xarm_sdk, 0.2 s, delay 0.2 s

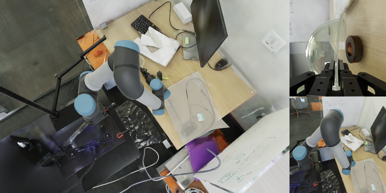R 451 70 71, 0 97 -22, 0 -22 -97, 5. Camera 104 -432 1309, 19 24 -95, 79 -61 0
arm.set_servo_cartesian([451.3, 69.8, 71.2, -103.0, 0.1, 0.1])
arm.set_gripper_position(50)

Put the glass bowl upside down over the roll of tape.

arm.set_servo_cartesian([452.0, 61.1, 55.7, -110.5, -0.1, 0.1])
arm.set_gripper_position(4)
